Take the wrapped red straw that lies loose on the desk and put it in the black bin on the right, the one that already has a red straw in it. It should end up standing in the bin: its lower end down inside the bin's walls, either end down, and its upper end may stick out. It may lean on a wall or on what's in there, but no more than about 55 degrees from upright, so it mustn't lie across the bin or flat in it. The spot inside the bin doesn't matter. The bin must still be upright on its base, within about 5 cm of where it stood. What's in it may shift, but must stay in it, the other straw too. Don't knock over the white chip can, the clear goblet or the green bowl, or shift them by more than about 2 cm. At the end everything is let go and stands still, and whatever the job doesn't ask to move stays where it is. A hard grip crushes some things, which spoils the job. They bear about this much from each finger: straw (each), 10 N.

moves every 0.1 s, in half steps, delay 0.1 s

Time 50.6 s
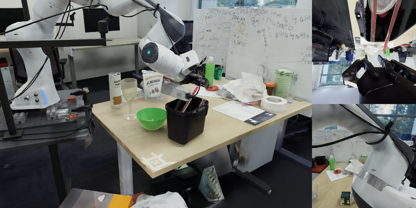C523 R553581494563551558432500574045e427488515

hold
hold
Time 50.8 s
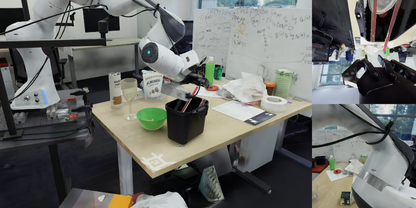C523 R553581494563551558432500574045e427488515

done
